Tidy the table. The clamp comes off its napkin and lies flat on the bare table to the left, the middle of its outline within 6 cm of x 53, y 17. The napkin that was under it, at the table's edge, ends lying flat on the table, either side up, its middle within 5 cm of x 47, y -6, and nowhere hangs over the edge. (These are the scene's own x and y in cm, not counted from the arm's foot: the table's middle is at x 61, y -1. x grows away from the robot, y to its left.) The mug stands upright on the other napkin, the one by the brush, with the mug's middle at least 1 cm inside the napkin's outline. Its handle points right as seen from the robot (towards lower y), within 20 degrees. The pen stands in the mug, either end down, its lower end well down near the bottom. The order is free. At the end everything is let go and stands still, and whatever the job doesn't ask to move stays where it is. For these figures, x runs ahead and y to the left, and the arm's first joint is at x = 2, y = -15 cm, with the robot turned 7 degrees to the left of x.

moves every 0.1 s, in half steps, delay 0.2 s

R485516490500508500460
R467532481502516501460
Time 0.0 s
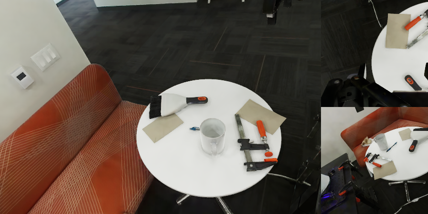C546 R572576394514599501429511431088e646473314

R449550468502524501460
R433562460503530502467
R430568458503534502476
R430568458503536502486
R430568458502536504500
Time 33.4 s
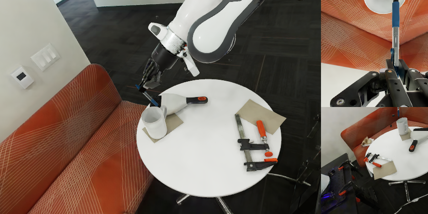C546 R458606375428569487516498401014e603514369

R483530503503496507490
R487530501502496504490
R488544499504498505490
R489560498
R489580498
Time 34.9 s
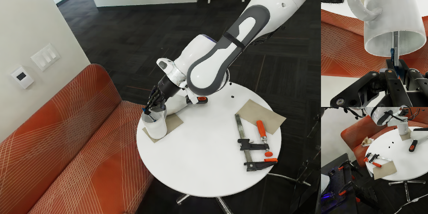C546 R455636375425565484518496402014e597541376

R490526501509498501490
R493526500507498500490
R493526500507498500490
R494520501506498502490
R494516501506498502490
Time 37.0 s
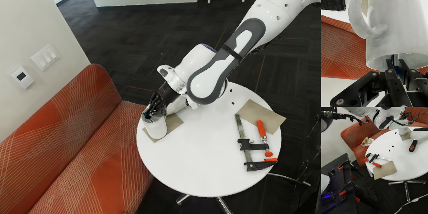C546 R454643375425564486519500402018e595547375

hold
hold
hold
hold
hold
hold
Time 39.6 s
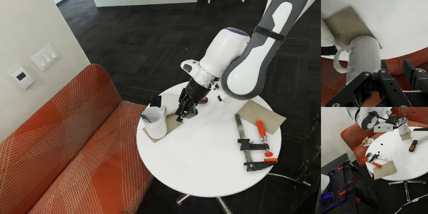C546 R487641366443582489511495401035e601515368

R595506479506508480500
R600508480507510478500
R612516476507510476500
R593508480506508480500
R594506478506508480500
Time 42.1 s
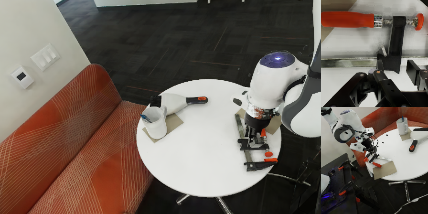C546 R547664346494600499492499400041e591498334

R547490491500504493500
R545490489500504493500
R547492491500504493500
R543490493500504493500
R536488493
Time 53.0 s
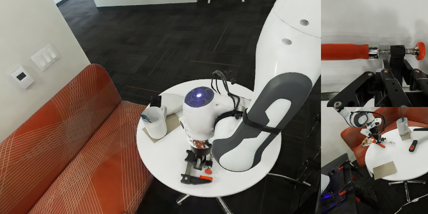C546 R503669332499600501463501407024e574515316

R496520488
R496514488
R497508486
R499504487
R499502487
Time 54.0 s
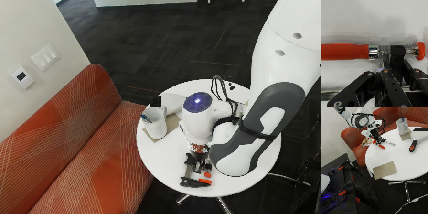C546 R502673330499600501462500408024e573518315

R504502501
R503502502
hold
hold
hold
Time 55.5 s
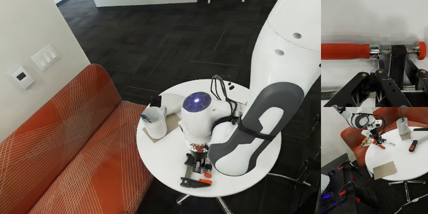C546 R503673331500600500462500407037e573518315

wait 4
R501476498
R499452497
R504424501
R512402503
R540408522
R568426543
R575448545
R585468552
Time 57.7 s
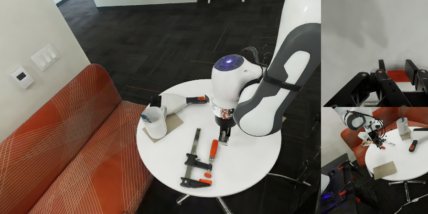C546 R528662351503600500462501407036e584502325

R555484537499500504476
R557484540501498506485
R559484542501498506495
R569486548501498506500
R554484538
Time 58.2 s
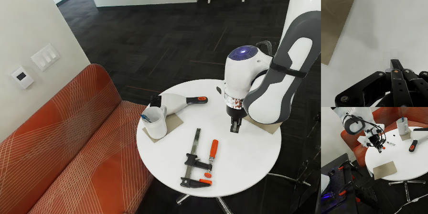C546 R540663359503600500462501408000e588501332

R556484542
R558484543
R566486549
R551484539
R556486542
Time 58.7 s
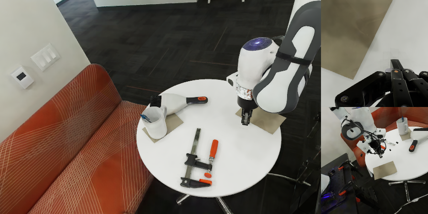C546 R551664367503600499462500408000e591500338

R555486544501498506500
R554486541501498506500
R545500537
R533512529504498505500
R516510516504498505500
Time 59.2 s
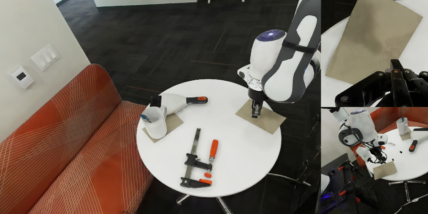C546 R563665375503600499462500408000e596499346

R504522505
R494528501
R492532502
R491526506
R489524509
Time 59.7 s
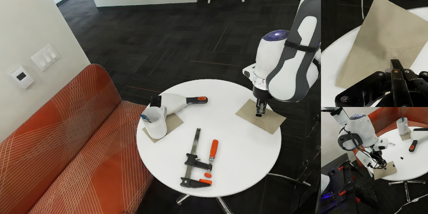C546 R567668377502600499462500408000e596501350

R487522513
R487522513
R487522513
R488524511
R488520511
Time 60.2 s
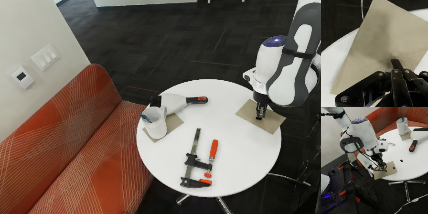C546 R567672377502600499462500407000e594504351

R488520511
R488518511
R488518511
R488518511
R488518511
R488518511
R488518511
R488518511
R488518511
R488518511
R488518511
R488518511
R488518511
R468518498
R448516487
R427514473
R408514461
R399514450
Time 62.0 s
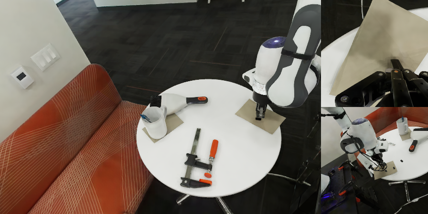C546 R566672377502600499463500407000e594505351

R406512447
R433512463
R444510472500506500500
R453510481500506500500
R456508483501506498500
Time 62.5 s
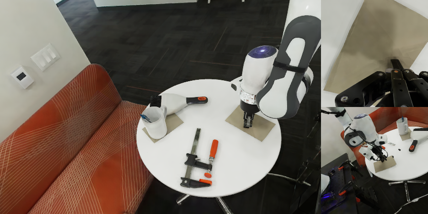C546 R552672368500600500465500406000e588506344

R461508486501506498500
R464508486501506498500
R467508488501508498500
R471508493501508498500
R473506494501506498500
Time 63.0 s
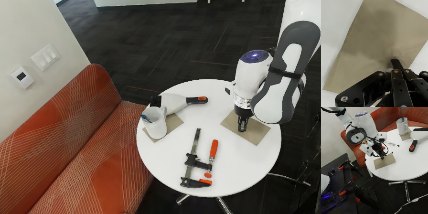C546 R546672364500600500465500406000e586507341

R473506494500506500500
R473506494500506500500
R476506493501506498500
R481506497501506498500
R484506499503506499500
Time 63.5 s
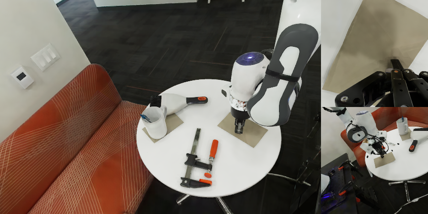C546 R543672363500600499465499406000e585507339

R487506501503506499500
R491506503502508501500
R491506503502508501500
R492506504
R493504503
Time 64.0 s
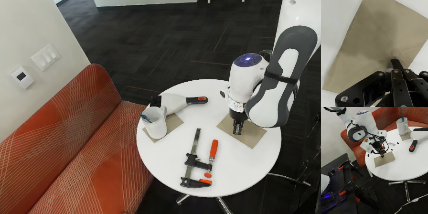C546 R541672362500600499464500407000e584508338

R493504503
R495504504
R496504502
R496504502
R496504502
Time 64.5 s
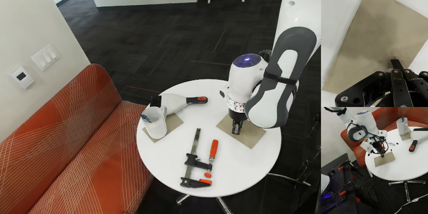C546 R541672362500600500462500408000e584507338

R498504503
R499504502
R499504502
R499504502
R499504502
R499504502
R499504502
R499478502
R499452502
R506418494
R520386484
R542354470498498499540
R562332457497498498540
R563364460497498498540
R564380461498498499540
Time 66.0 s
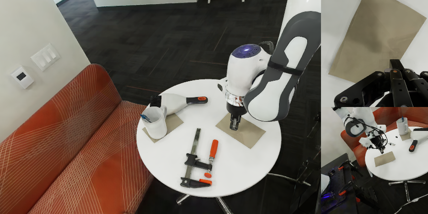C546 R539662362499600501462501408007e589501334

R565398464499498497540
R557426473499498497540
R546448478499496497540
R539464485498496499539
R534476489499496497530
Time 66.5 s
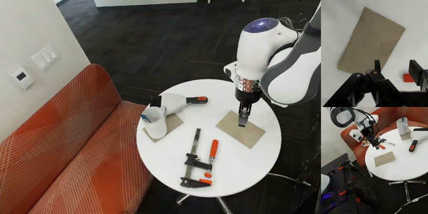C546 R544645358500600500461500408053e601488327

R532480492499498497521
R529480493499498497512
R523480494
R515482496
R507488497
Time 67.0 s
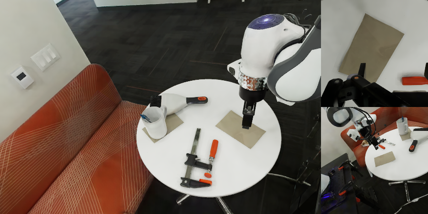C546 R547644356501600500462500408088e604485326

R503494499
hold
R498504503
R497506505
R497506505
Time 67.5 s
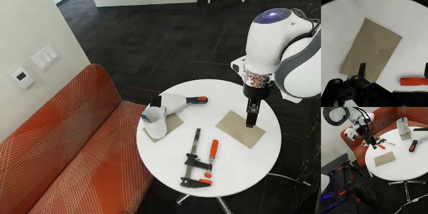C546 R549641355501600500462500407088e608483325

R497506505
R495506504
R496506502
R496506502
R494506501
R494504501
R494504501
R494502501
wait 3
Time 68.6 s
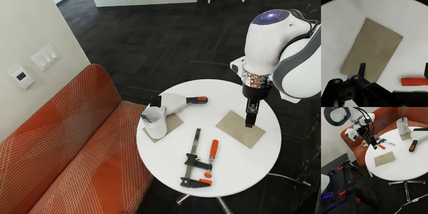C546 R548642356501600500462500408088e607484325

hold
hold
hold
hold
hold
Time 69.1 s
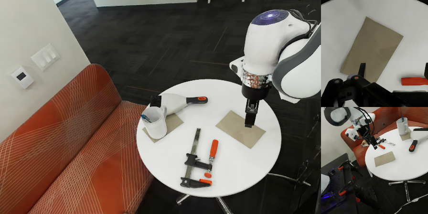C546 R548642356501600500462500408088e607484326

hold
hold
hold
hold
hold
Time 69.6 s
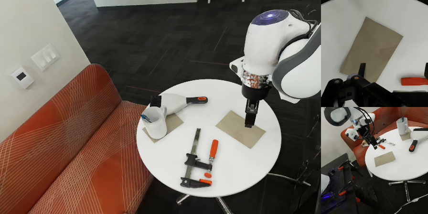C546 R548642356501600500462500407088e607484326

hold
hold
hold
hold
hold
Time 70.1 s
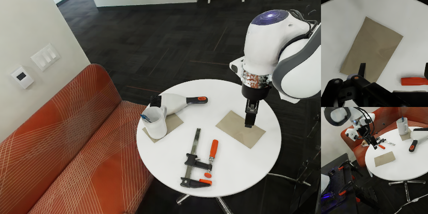C546 R548642356501600500462500407088e607484326

done
